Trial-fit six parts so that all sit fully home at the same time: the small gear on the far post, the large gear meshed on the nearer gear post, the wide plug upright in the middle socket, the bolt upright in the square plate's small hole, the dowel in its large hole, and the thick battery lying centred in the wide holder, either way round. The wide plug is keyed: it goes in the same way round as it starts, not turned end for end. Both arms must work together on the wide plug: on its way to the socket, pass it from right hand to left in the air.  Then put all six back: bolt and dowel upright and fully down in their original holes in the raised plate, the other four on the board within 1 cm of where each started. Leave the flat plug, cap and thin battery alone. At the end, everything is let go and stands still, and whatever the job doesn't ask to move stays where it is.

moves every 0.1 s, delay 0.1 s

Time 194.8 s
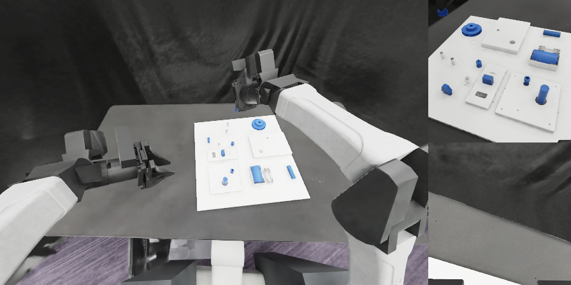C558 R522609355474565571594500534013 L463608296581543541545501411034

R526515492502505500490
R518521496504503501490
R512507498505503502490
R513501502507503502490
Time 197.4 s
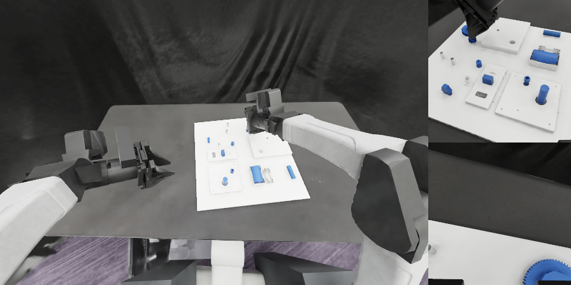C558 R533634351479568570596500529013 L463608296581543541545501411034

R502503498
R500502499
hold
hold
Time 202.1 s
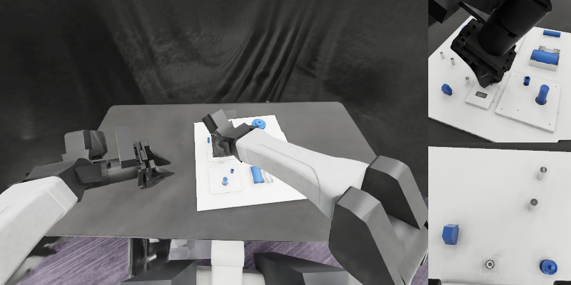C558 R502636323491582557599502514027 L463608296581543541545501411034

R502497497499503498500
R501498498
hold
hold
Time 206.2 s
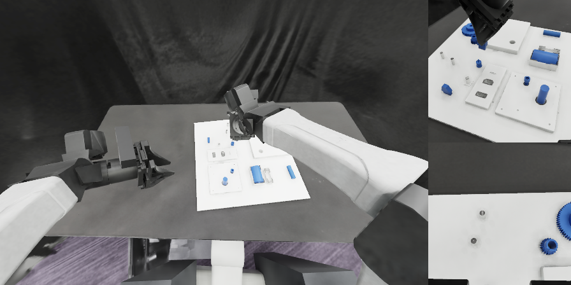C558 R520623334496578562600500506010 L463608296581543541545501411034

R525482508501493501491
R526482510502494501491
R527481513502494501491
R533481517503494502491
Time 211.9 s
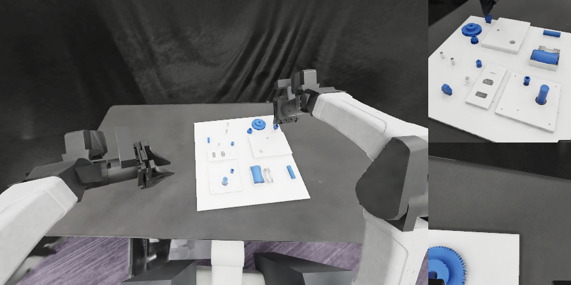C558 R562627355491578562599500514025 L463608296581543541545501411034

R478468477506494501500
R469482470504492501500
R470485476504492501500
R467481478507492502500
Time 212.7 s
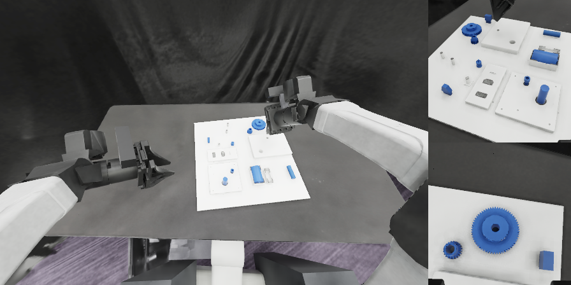C558 R548625338484580558596499527025 L463608296581543541545501411034

R463477474509490503500
R462479472508490503500
R462479472508490504500
R462479473508491504500
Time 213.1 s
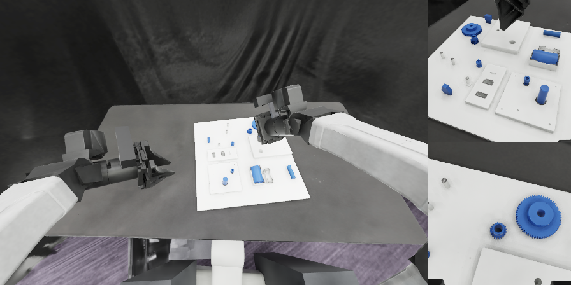C558 R537625328478580556593499537025 L463608296581543541545501411034

R474479483508494504500
R474479483508494504500
R473481480507494504500
R468482472506493504500
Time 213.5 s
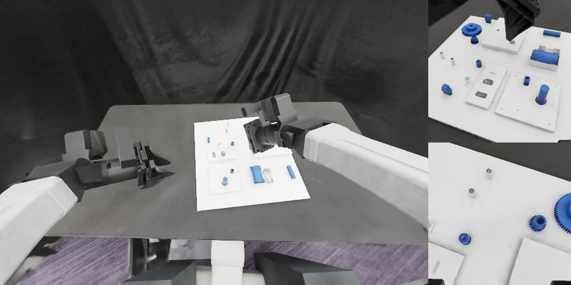C558 R530625321474579555590499544025 L463608296581543541545501411034

R473481479506495504500
R473481480507495504500
R474483479506496505500
R470485472506495505500
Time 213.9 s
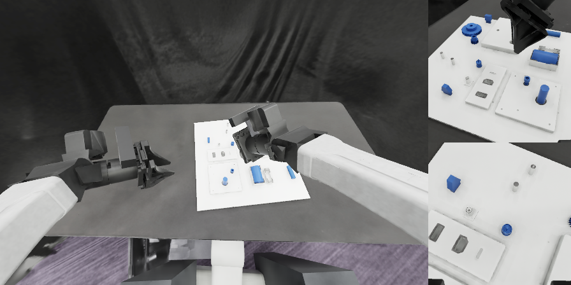C558 R521625312468579552585499553025 L463608296581543541545501411034

R476484479505497505500
R475489483506498505500
R478493489505499504500
R483494491505501504500
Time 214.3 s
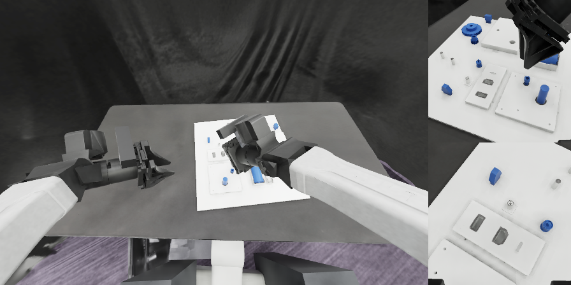C558 R513626305464579549581500559025 L463608296581543541545501411034

R488499496504502503500
R493505501503503503500
R498506504502504502500
R500510503501504501500
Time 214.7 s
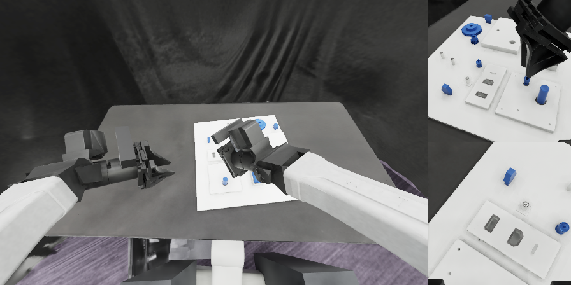C558 R509626304462578549579500561025 L463608296581543541545501411034

R501513501499504500500
R501513500499504500500
R502510499499504500500
R502509499500503500500
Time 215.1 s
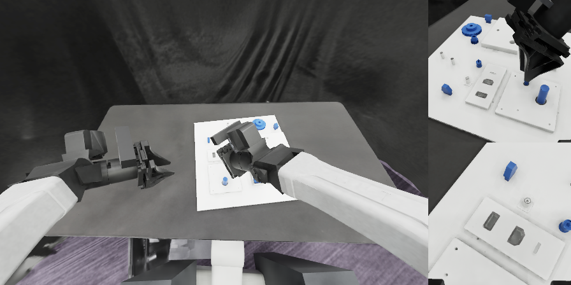C558 R509630304464580548580500560025 L463608296581543541545501411034

R502509499500503500500
R502511499499503499500
R502513498499503499500
R502510499499503499500
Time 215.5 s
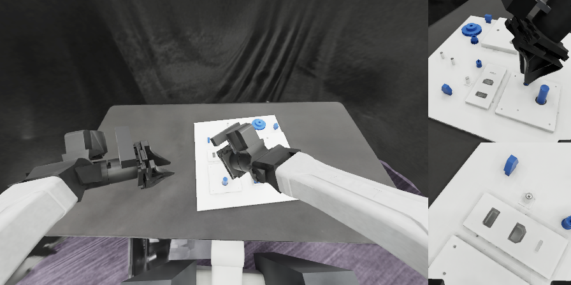C558 R510632303465581546580500560025 L463608296581543541545501411034

R502505499500503500500
R502503500501503501500
R501501500501503501500
R501501500501503501500
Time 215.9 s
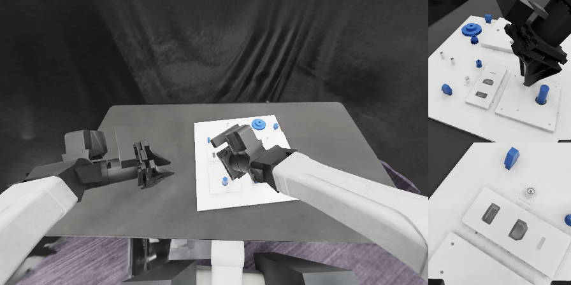C558 R510633303465582545580500560025 L463608296581543541545501411034

R501501500501503501500
R501501500501503501500
hold
R499498501
R499496502
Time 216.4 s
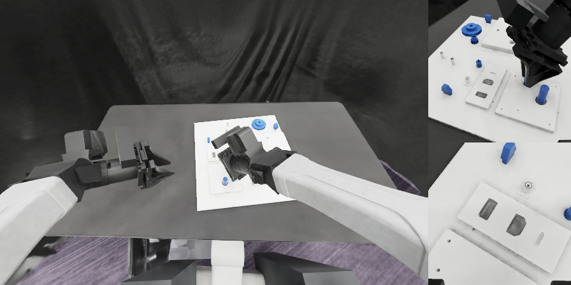C558 R510635303466582546581501558025 L463608296581543541545501411034

R499496501
R499496500
R499497500
R500497499
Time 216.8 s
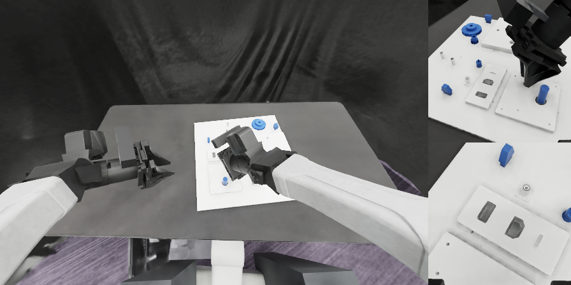C558 R510635303466582547581501558025 L463608296581543541545501411034

R499497499
R500497500
R499497500
R499497500
R499497500
R499497500
R500497500
R500497500
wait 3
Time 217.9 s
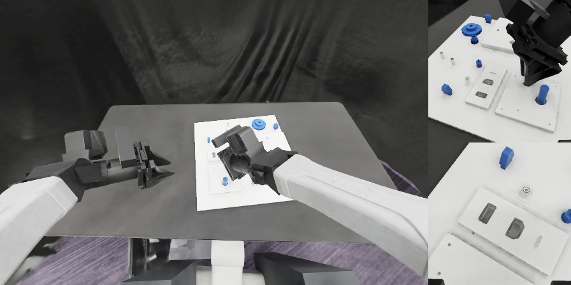C558 R510634303466581547581501558025 L463608296581543541545501411034

hold
R500501500500500500475
R500501500500500500475
R500501499500500500488
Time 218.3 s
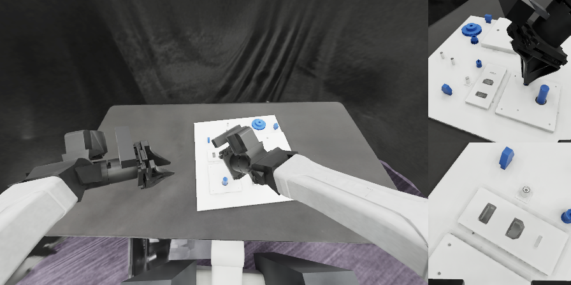C558 R510634303466581547581501558010 L463608296581543541545501411034

R500501500500500499491
R501501500500500499491
R500501500500500500491
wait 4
R500491500502500501491
R500482500503500502491
R499468500506500504491
R499457501508500505491
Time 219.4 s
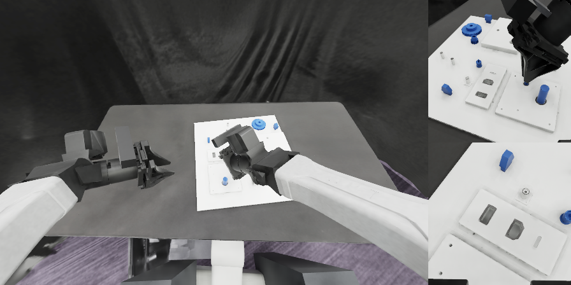C558 R510631303465579549581500558010 L463608296581543541545501411034

R509466509505503504491
R520482517500506501491
R531498525495509498491
R538502531492511496491
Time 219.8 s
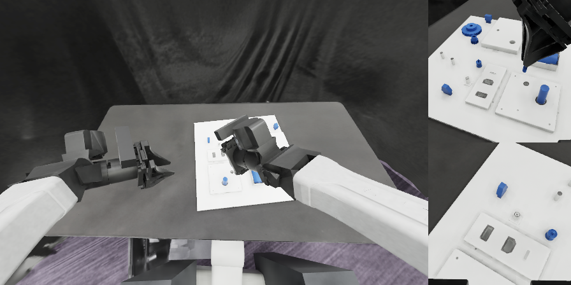C558 R513621307463574556584500555010 L463608296581543541545501411034

R536506531491510496491
R534512527489509496491
R535515523487508495491
R535515522487508495491
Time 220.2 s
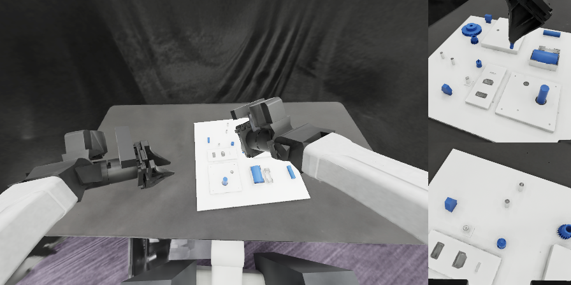C558 R523619319472576558590500543010 L463608296581543541545501411034

R536513523487509496491
R537513523488509496491
R536513523488508497491
R537514522487509497491
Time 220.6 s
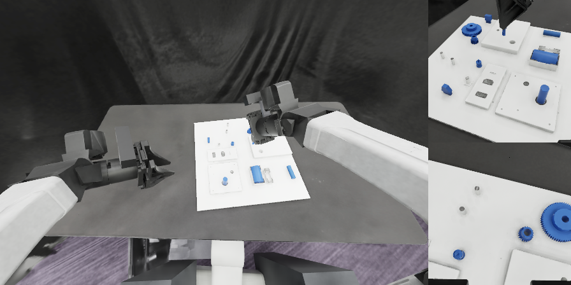C558 R534619329480580557594500533010 L463608296581543541545501411034

R535515520487508497491
R531515516487507497491
R522516506489504498491
R519516502489504498491
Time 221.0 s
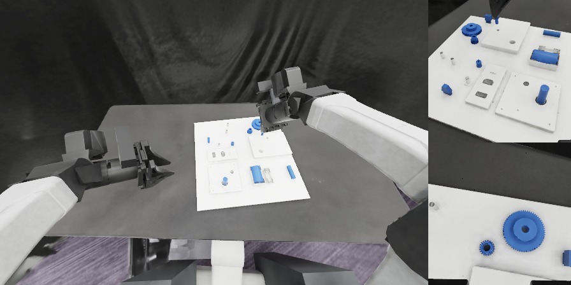C558 R542619338486582555597500525010 L463608296581543541545501411034

R517516501489505498491
R517515506490505498491
R518515506490506498491
R517518501490505498491
